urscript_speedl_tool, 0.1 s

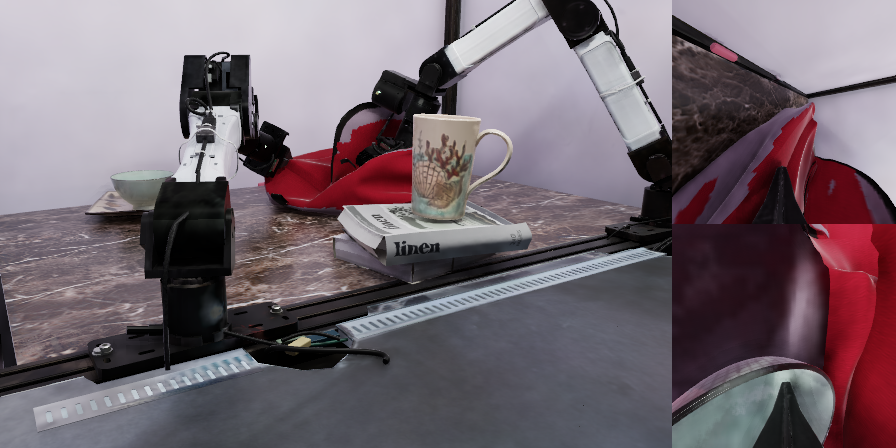R 105 233 1186, -35 92 15, -58 -34 74, 0. L -104 187 1275, 48 37 80, 46 -88 14, 0. Camera 269, 0 25 97, 100 1 0

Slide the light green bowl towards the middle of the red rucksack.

speedl(in_tool([-0.006, -0.001, 0.000, 0.01, -0.02, 0.03]), a=5) # right
rq_move(255) # right
speedl(in_tool([0.000, 0.000, 0.000, 0.00, 0.00, 0.00]), a=5) # left
rq_move(255) # left
